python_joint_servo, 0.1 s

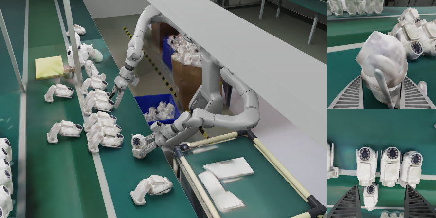R joints 42 -35 -135 -108 -22 15 45, 360 -107 231, 49 4 -87, -8 100 0, 104. L joints 101 61 3 -128 -71 37 20, 276 209 82, 72 -29 -63, -32 -94 7, 86. Base. Camera 613 1499 1268, -28 -77 -56, -94 35 0
right.servo_j([0.729, -0.602, -2.349, -1.882, -0.382, 0.259, 0.794])
right.gripper.move(0.104)
left.servo_j([1.770, 1.067, 0.057, -2.240, -1.236, 0.651, 0.343])
left.gripper.move(0.086)
base.move(0.000, 0.000, 0.000)

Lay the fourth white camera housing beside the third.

right.servo_j([0.741, -0.616, -2.353, -1.888, -0.384, 0.267, 0.792])
left.servo_j([1.769, 1.067, 0.055, -2.239, -1.233, 0.654, 0.340])
left.gripper.move(0.045)
base.move(0.000, 0.000, -0.001)
